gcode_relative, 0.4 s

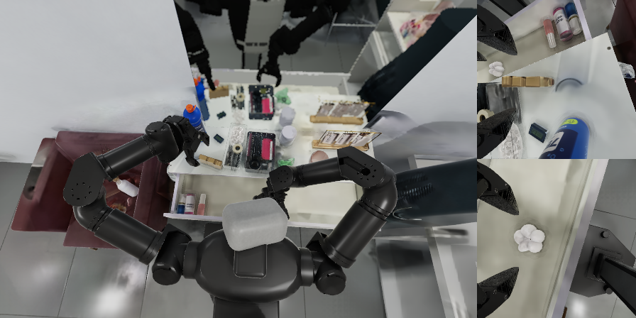R 258 -100 -53, -3 3 -100, -28 96 4, 92. L 415 207 99, -7 -25 -97, 95 -30 1, 92. Camera 58 32 1018, 36 2 -93, 6 -100 0

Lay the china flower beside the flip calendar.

T1 G91 G1 X2.9 Y-0.9 Z-2.3 A-1.4 B-1.2 C2.5 S92.3
T2 G91 G1 X0.0 Y0.0 Z0.0 A0.0 B0.0 C0.0 S92.0
